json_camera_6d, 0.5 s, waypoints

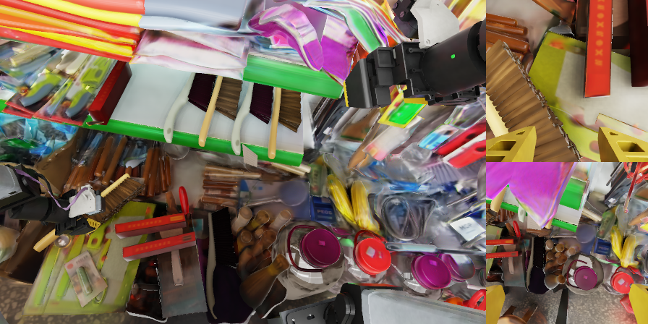R 203 -96 366, -23 8 97, 97 -9 24, 93. L -415 150 710, 40 29 87, 28 86 -42, 43. Camera 537, 13 -54 -83
{"right": {"position": [0.203, -0.096, 0.366], "rotation": [-0.103, -0.993, 0.055, 0.967, -0.087, 0.239], "gripper": 0.093}, "left": {"position": [-0.415, 0.150, 0.710], "rotation": [0.871, -0.414, -0.265, 0.280, 0.861, -0.424], "gripper": 0.043}}

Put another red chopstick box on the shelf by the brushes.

{"right": {"position": [0.203, -0.096, 0.366], "rotation": [-0.103, -0.993, 0.055, 0.967, -0.087, 0.239], "gripper": 0.093}, "left": {"position": [-0.403, 0.176, 0.712], "rotation": [0.870, -0.397, -0.292, 0.204, 0.829, -0.520], "gripper": 0.044}}
